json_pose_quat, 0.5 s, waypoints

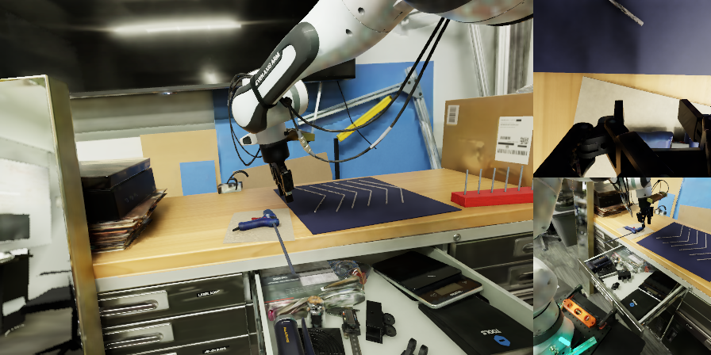R 738 79 70, 4 -20 -98, -99 10 -6, 51. Camera 73 357 298, 92 -31 -23, -33 -94 -7
{"arm": {"position": [0.738, 0.079, 0.070], "rotation": [0.055, 0.664, -0.740, 0.089], "gripper": 0.051}}

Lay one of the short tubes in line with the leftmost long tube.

{"arm": {"position": [0.704, -0.160, 0.087], "rotation": [0.153, 0.649, -0.697, 0.263]}}
